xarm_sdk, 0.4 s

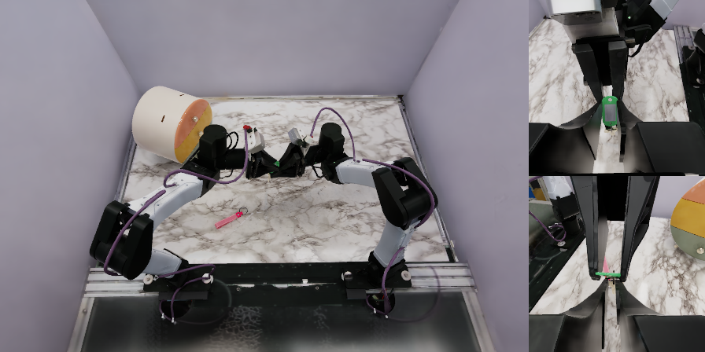R 280 9 190, -27 96 -1, 96 27 -2, 11. L 280 11 237, 15 -98 -15, -99 -15 1, 20. Camera -173 44 954, 50 -1 -87, -2 -100 0
right.set_servo_cartesian([280.2, 8.8, 190.4, -109.7, -88.7, 35.6])
right.set_gripper_position(107)
left.set_servo_cartesian([280.2, 10.6, 237.3, 176.2, -81.4, -77.4])
left.set_gripper_position(193)

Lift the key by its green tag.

right.set_servo_cartesian([279.5, 12.3, 189.4, -107.7, -88.7, 33.5])
right.set_gripper_position(164)
left.set_servo_cartesian([280.8, 10.3, 238.9, 178.2, -81.6, -79.4])
left.set_gripper_position(148)
